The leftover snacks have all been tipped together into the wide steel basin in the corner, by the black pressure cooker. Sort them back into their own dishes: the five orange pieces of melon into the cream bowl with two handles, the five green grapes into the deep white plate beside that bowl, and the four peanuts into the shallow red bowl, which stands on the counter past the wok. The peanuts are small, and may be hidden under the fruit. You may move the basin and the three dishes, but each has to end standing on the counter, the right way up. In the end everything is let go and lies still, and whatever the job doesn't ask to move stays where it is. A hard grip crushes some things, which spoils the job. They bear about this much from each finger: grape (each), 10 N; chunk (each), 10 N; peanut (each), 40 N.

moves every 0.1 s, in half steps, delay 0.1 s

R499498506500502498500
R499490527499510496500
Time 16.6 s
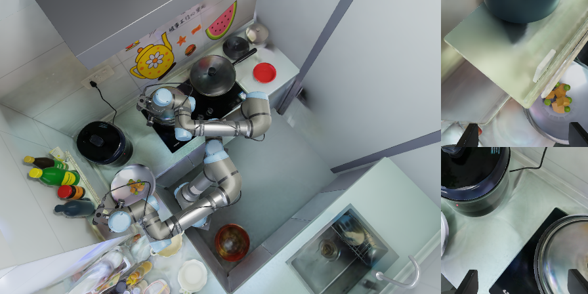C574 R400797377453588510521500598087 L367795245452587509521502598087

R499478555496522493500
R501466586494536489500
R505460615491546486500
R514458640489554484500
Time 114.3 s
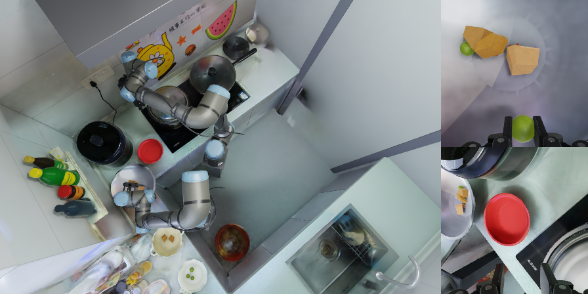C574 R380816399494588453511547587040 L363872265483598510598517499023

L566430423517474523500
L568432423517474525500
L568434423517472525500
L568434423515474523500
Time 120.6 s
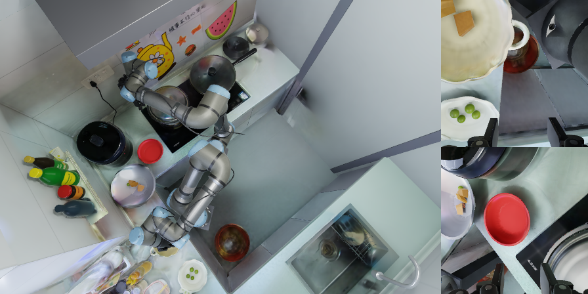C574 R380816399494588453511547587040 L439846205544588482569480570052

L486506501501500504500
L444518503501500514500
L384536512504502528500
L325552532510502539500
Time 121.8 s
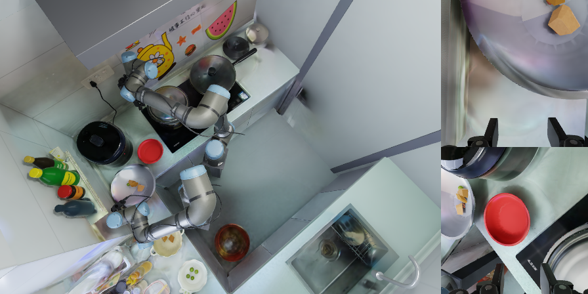C574 R380816399494588453511547587040 L360872257493598520575492565052

L439540688536504507500
L470524621523504503500
L490510553510502500500
L498502513
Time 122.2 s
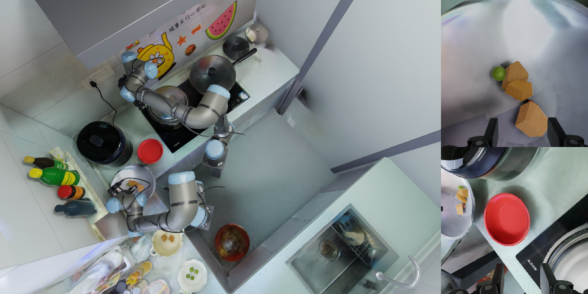C574 R380816399494588453511547587040 L352877283491593537577483562052

hold
hold
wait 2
L497512505
L489540515
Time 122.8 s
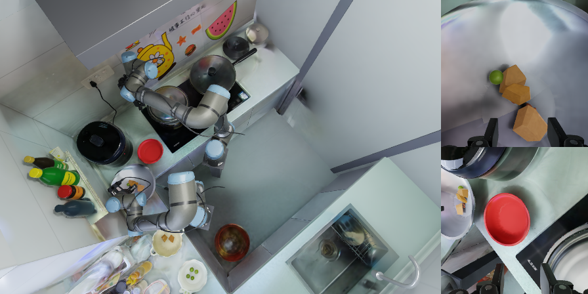C574 R380816399494588453511547587040 L352878283491593537577483562052

L481574528498500502500
L483596536
L489592537
L495566526498498500500
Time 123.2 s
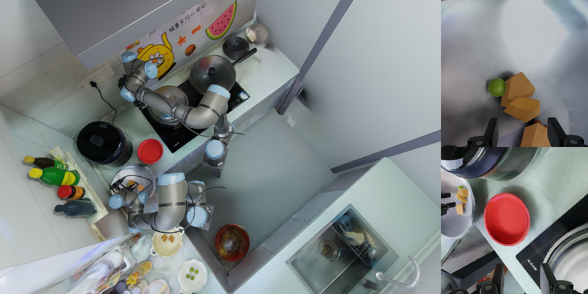C574 R380816399494588453511547587040 L349893289490593536577484562052

L498532513
L501510504
hold
hold
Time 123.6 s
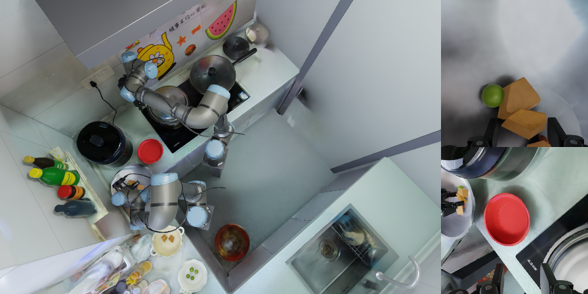C574 R380816399494588453511547587040 L349897290489593535577485563052

hold
L502500500500500500490
L500500500500500500490
L500500500500500500490
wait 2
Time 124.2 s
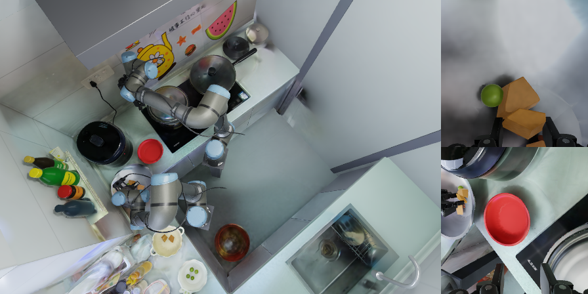C574 R380816399494588453511547587040 L349897290489593535577485563042

L500498500
L500492500
L500486500
L500488500
L500494500
hold
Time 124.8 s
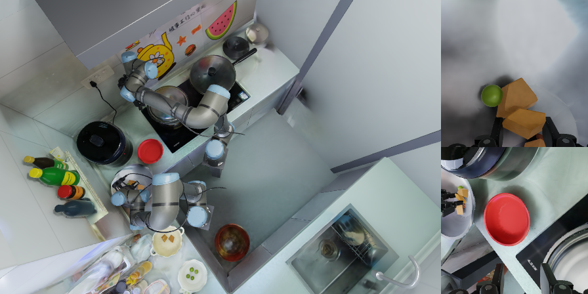C574 R380816399494588453511547587040 L349895290489593535577485563042

hold
L503478493
L507458486
L526426468502516508500
L542410455501530516500
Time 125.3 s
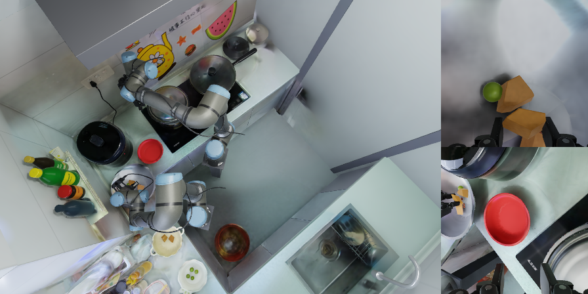C574 R380816399494588453511547587040 L350888288489593536578485561042

L562404442501540522500
L571412440501538522500
L581424438501538522500
L583428438501538522500
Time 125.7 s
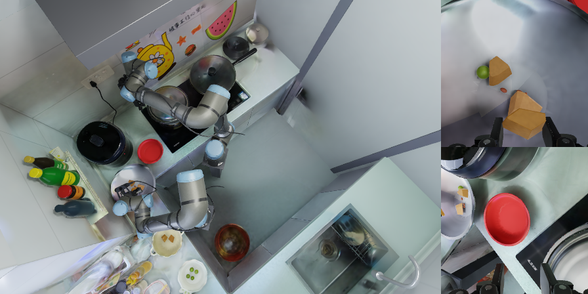C574 R380816399494588453511547587040 L363871277486591539592497539042

L585432436501540522500
L587432435501540522500
L587434435501540522500
L587434435501538522500
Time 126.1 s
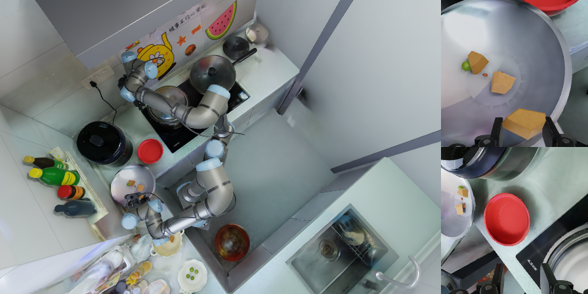C574 R380816399494588453511547587040 L379859265484588544598511515042

L553458459501524514500
L521482483499510506500
hold
hold
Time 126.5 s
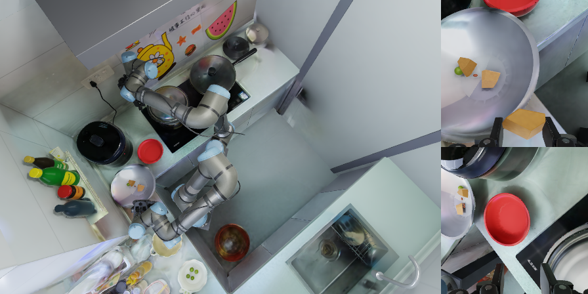C574 R380816399494588453511547587040 L386854260483587545598517504042

hold
hold
L499508478496500499500
L505526425485500497500
L519548353472502492500
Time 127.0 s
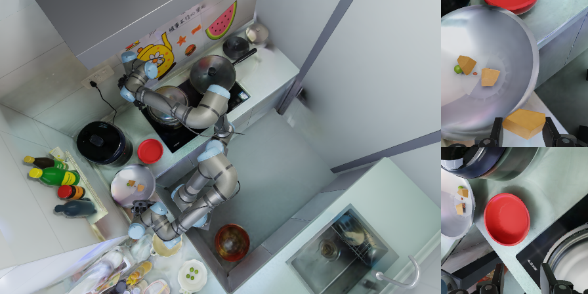C574 R380816399494588453511547587040 L386855256484589542599517503042

L544562297462504483500
L577564268460506476500
L606558270463506469500
L624546297471506467500
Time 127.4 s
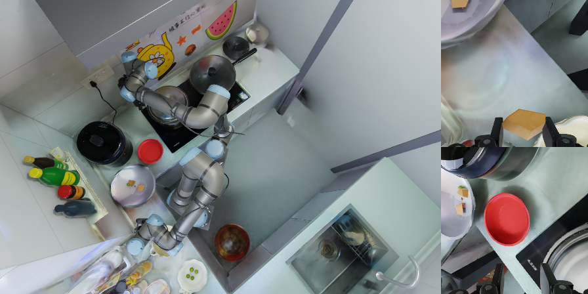C574 R380816399494588453511547587040 L398866215497598519600503498042

L617532343479504470500
L585518405489502478500
L541508459496502489500
L511504492
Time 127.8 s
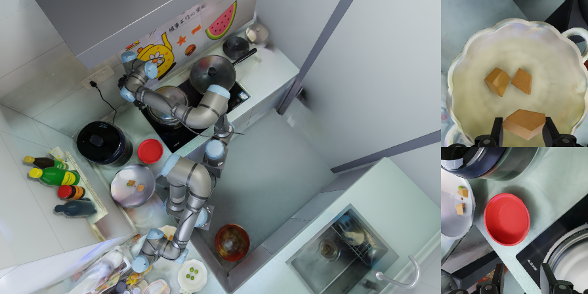C574 R380816399494588453511547587040 L415870194513599510599488496042

hold
hold
hold
L500512498
L498542492
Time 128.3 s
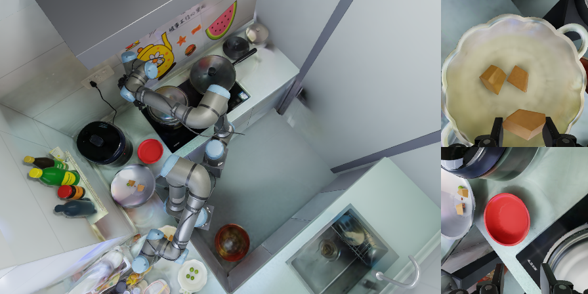C574 R380816399494588453511547587040 L415871194513599509599488496042

L499580486
L502606487
L507608494
L509592502
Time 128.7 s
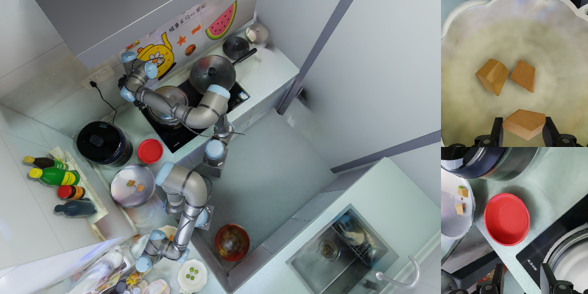C574 R380816399494588453511547587040 L415887192513599509599488496042

L507562505
L503528504
L502508502
hold
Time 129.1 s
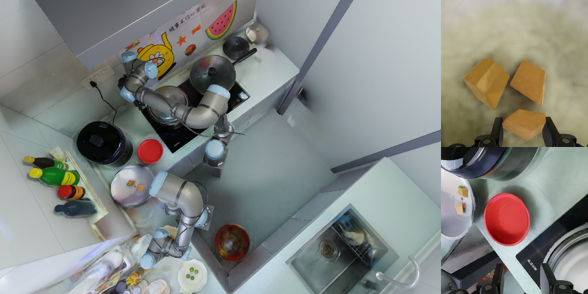C574 R380816399494588453511547587040 L415895192513599510599488496042

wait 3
L500498500500500500507
L500498500500500500507
L500498500500500500507
hold
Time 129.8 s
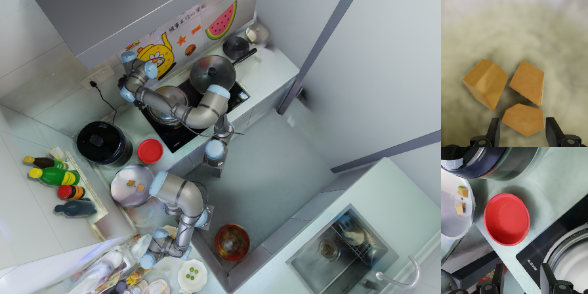C574 R380816399494588453511547587040 L416895193513599510599488496049

L496478501
L493456504
L480422522485502497500
L470404541468506492500
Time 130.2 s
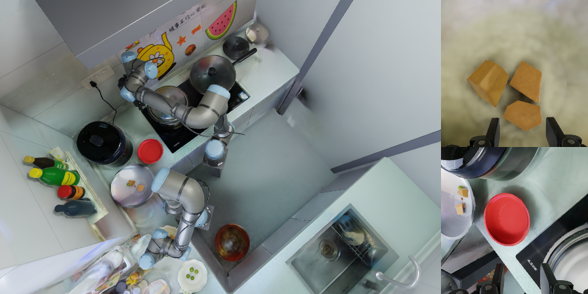C574 R380816399494588453511547587040 L414888194513599508599487496049

L458398566457508490507
L454406575457508490507
L451418588457508490507
L451424590457508488500
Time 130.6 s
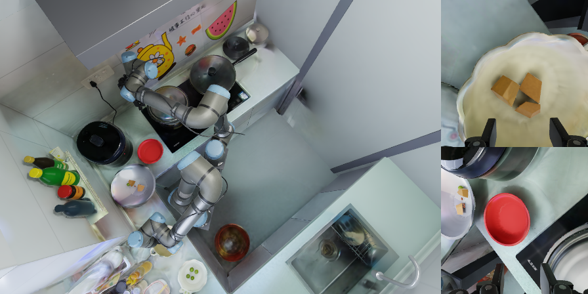C574 R380816399494588453511547587040 L406870207519596480598479495056

L469456559474504493500
L487484525489502498500
L500502500
hold
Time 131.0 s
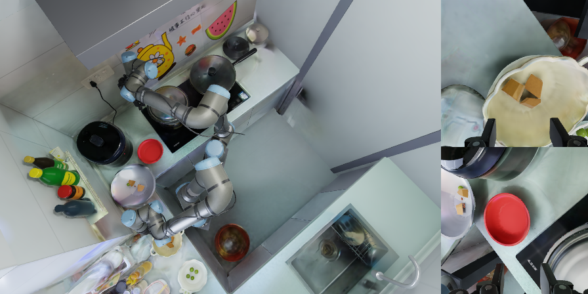C574 R380816399494588453511547587040 L402865214521592468597476496056

hold
L488502511502500502500
L451510539506504511500
L403518583511508522500
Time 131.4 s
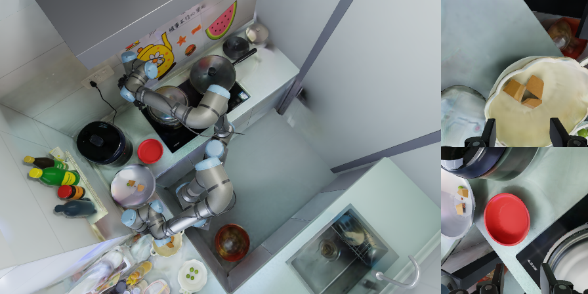C574 R380816399494588453511547587040 L400865216520593469597478495056

L367528636519512531500
L356532685525514532500
L366536722533516530500
L392534741534516526500
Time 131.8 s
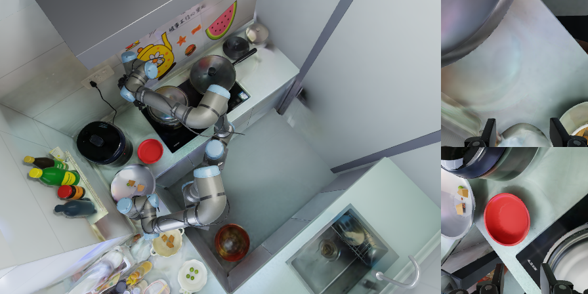C574 R380816399494588453511547587040 L375871247498598483599499485056

L426532734535514519500
L458526701529512512500
L480516633520508506500
L494508560509504502500
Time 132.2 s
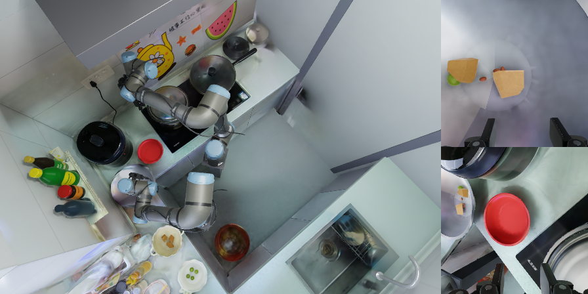C574 R380816399494588453511547587040 L364876284488599502597512478056

L499502515
hold
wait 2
L496514501
L486546503
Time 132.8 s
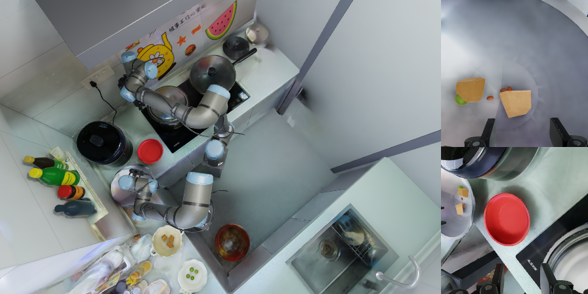C574 R380816399494588453511547587040 L364876286488599503597513478056

L476582505
L476606505
L482602504
L492574502
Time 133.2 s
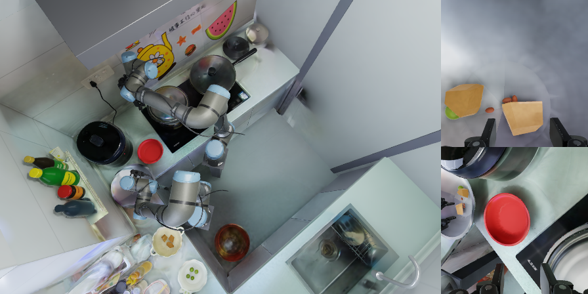C574 R380816399494588453511547587040 L360893287488599503597513478056

L498534500
L500508500
hold
hold
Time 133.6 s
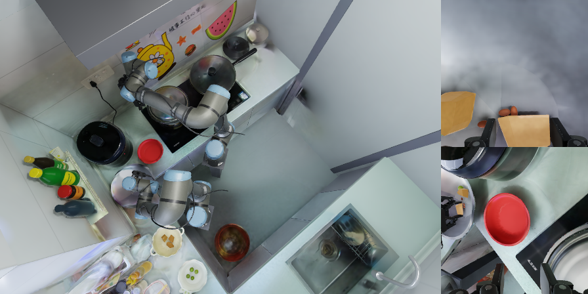C574 R380816399494588453511547587040 L360897287488599503597513478056

hold
L500500500500500500490
L500500500500500500490
L500500500500500500490
hold
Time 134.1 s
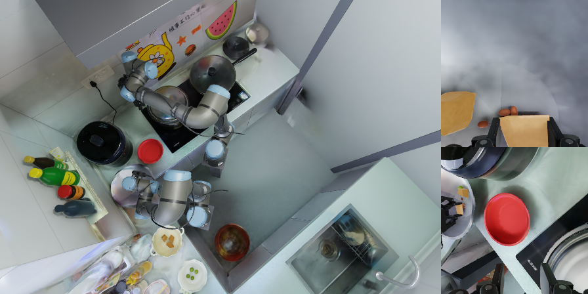C574 R380816399494588453511547587040 L360897287488599503597513478047

L500498500
hold
L500492500
L498486500
L498488500
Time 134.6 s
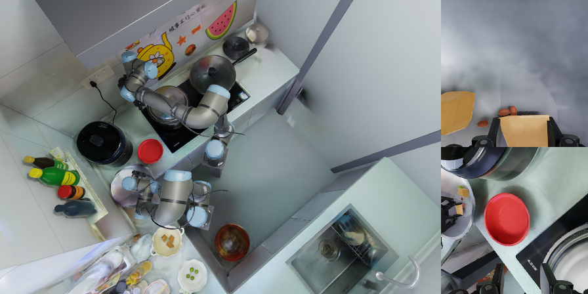C574 R380816399494588453511547587040 L360896287488599503597512478046

L500494500
hold
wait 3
L504478497
L505458493
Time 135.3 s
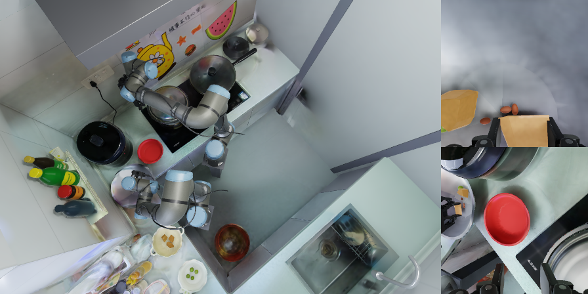C574 R380816399494588453511547587040 L360895287488599503597512478046

L512422471508488509500
L518406449515474515500
L527400425520464518500
L528410417520464516500
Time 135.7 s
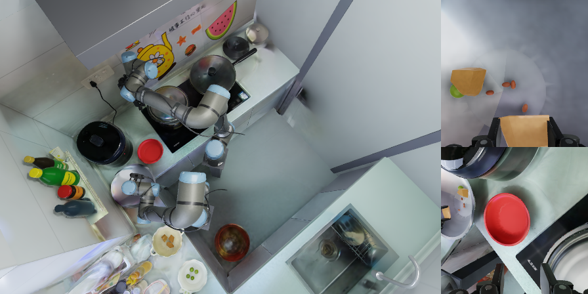C574 R380816399494588453511547587040 L363879279480598508597521492046

L532420406520464516500
L531426402522464518500
L532432397522464518500
L532432397520464518500
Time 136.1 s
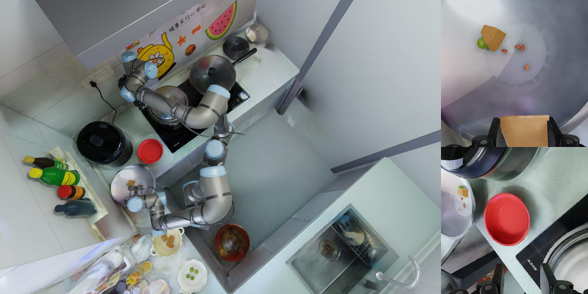C574 R380816399494588453511547587040 L369865261467593516594530518046

L522458436512478510500
L509482474505492505500
hold
hold
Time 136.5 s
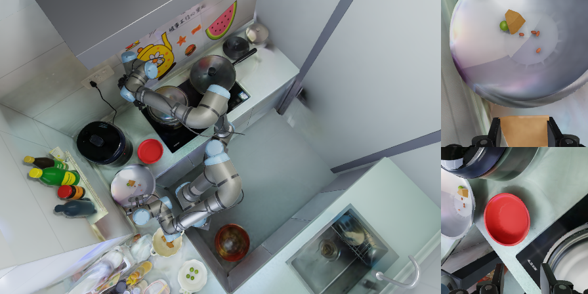C574 R380816399494588453511547587040 L372860253461590517590534528046

hold
hold
L503504487499492496500
L515514452502474487500
L534526405503448477500
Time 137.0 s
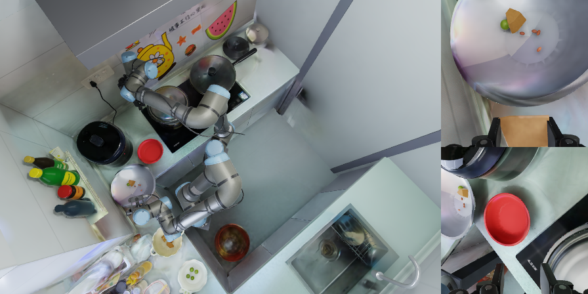C574 R380816399494588453511547587040 L373861250462591515589531533046

L560534365508426468500
L589538345508408460500
L617534343509396455500
L640530359511390453500
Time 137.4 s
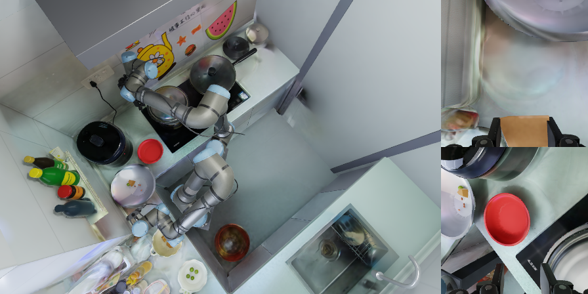C574 R380816399494588453511547587040 L387867224481598504563509577046

L652522383511392455500
L649514412510402459500
L635506440509416463500
L607500464507436472500
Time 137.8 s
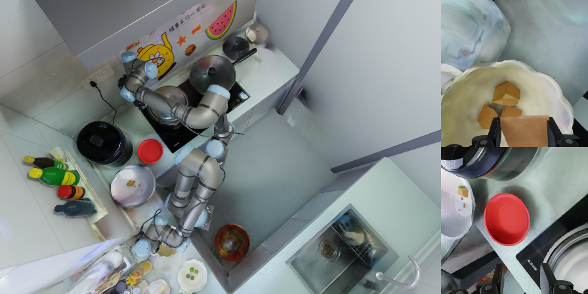C574 R380816399494588453511547587040 L415871206506600506504494600046

L568498482505460483500
L529498494502482491500
L506498499
hold
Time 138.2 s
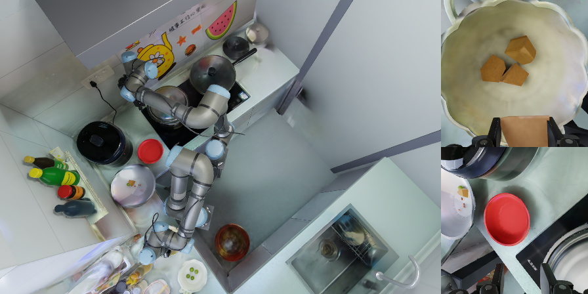C574 R380816399494588453511547587040 L423871203513599510485492599046

hold
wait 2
L501514496
L502550491
L504592491
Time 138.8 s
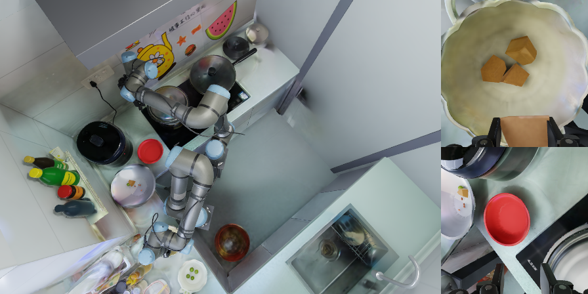C574 R380816399494588453511547587040 L423874203513599510485492599046

L508614498
L512606508
L510574510
L506534507
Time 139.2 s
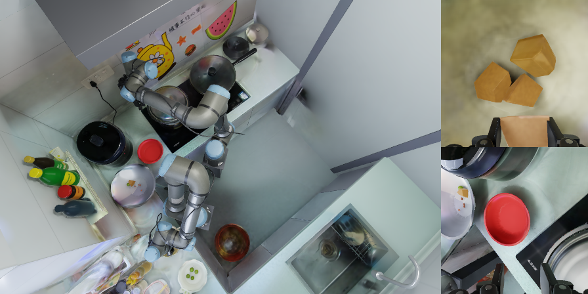C574 R380816399494588453511547587040 L425892203513599510485492599046

L500510502
hold
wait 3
L500500500498500500507
L500500500500500500507
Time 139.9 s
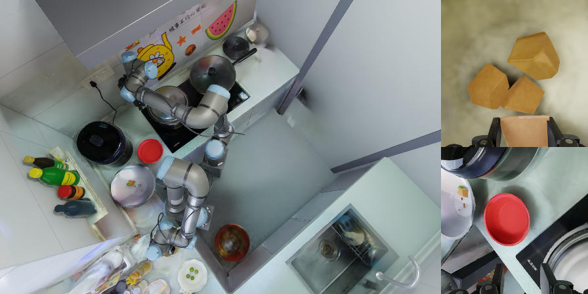C574 R380816399494588453511547587040 L425893203513599510485492599046

L500498500500500500507
hold
L498476500
L495456503
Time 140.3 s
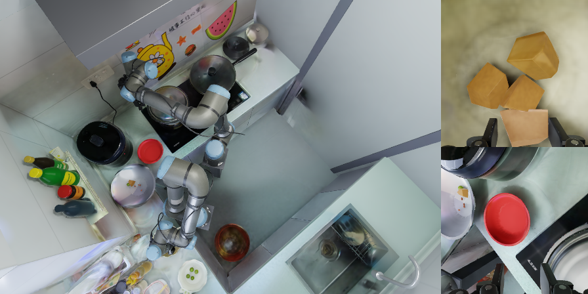C574 R380816399494588453511547587040 L425893204513599510485492599053

L483426518489514504500
L476414533477526507500
L468410552469534508485
L467418560471532508485
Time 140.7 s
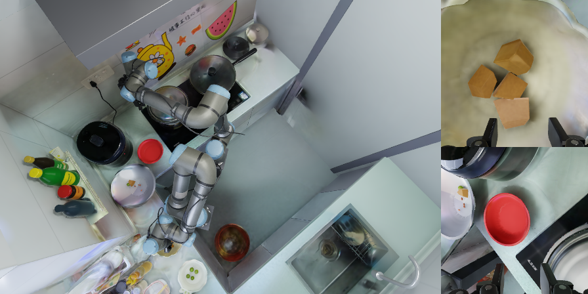C574 R380816399494588453511547587040 L421878209510599497498503600053

L464428571471532508485
L462432575471534508500
L462436581471534508500
L462438583471534508500
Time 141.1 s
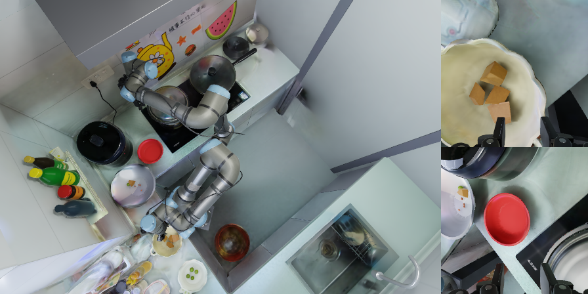C574 R380816399494588453511547587040 L414865222502597477519522596038

L476462552483520506500
L488484521492508502500
hold
hold
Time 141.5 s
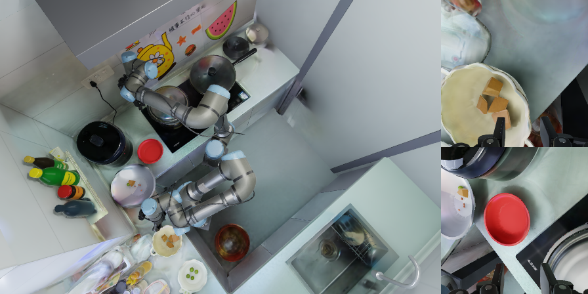C574 R380816399494588453511547587040 L411861229498595470527530592038

hold
L494498501502504500500
L475492509504516497500
L449484521505534495500
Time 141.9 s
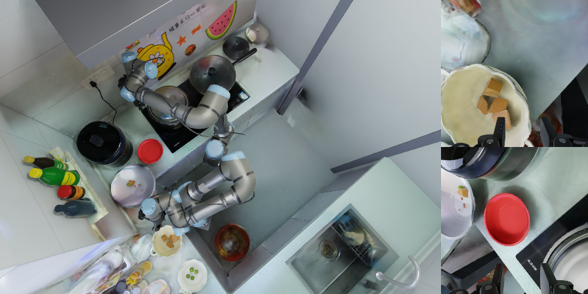C574 R380816399494588453511547587040 L410860229497596471530529591038

L421480535508552490500
L398480550510568488500
L377484566512580487500
L362494585512590487500
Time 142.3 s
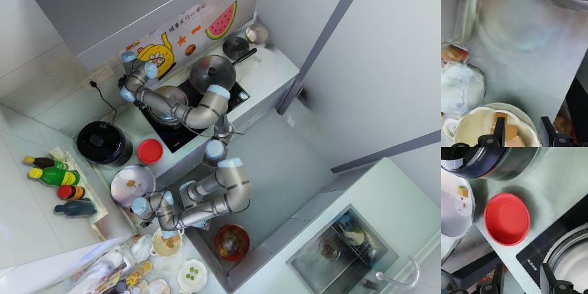C574 R380816399494588453511547587040 L392856238493597478565521573038

L354508606512594487500
L355524628511598485500
L362538645512596487500
L377552654510594488500
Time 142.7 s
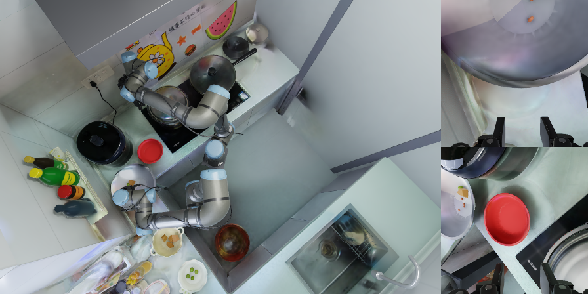C574 R380816399494588453511547587040 L365859260492599491597510523038

L395562656509586492500
L416566650509578492500
L440564633507564494500
L458554605505550495500
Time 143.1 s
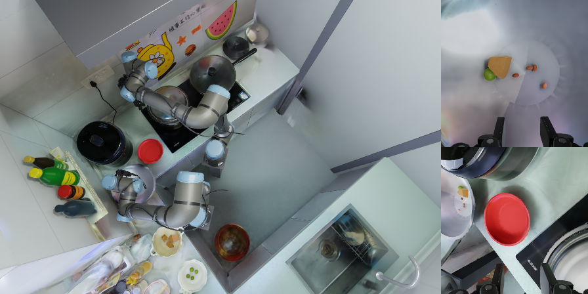C574 R380816399494588453511547587040 L348871287495600500596505473038

L479536566504530497500
L492516528502514498500
L500504508
hold
